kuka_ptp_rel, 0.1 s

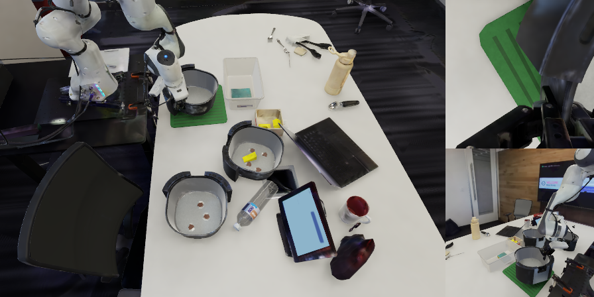R joints -38 32 23 -152 37 184 -28, 369 -96 109, 7 15 -99, 47 87 17, 6. Camera 443 -1034 1120, 7 55 -83, 99 -13 0

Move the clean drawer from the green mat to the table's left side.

PTP_REL {A1 -0.03, A2 -0.08, A3 0.03, A4 -0.04, A5 0.02, A6 -0.01, A7 -0.01}
GRIP(0.0)
